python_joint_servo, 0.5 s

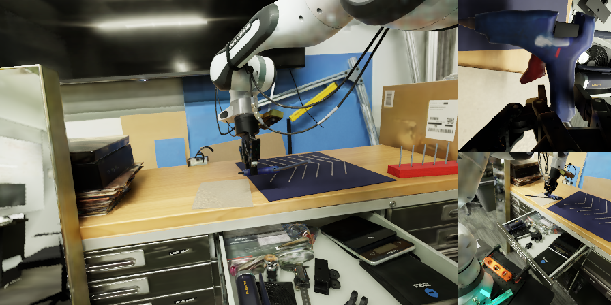R joints 5 43 0 -67 6 92 -81, 658 94 84, -33 8 -94, -94 7 34, 31. Camera 73 357 298, 92 -31 -23, -33 -94 -7
arm.servo_j([0.095, 0.749, 0.003, -1.165, 0.107, 1.607, -1.412])
arm.gripper.move(0.031)

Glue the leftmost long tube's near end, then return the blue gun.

arm.servo_j([0.231, 0.717, -0.011, -1.276, 0.050, 1.919, -1.292])
arm.gripper.move(0.000)
